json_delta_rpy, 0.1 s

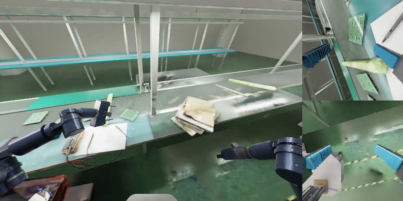R 385 -423 100, 31 1 -95, 1 -100 -1, 92. L 672 292 161, 69 -28 -66, -62 23 -75, 92. Base. Camera 149 1 675, 80 0 -61, 0 -100 0

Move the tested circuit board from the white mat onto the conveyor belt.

{"left": {"position": {"x": 10.0, "y": -9.5, "z": -19.7}}}
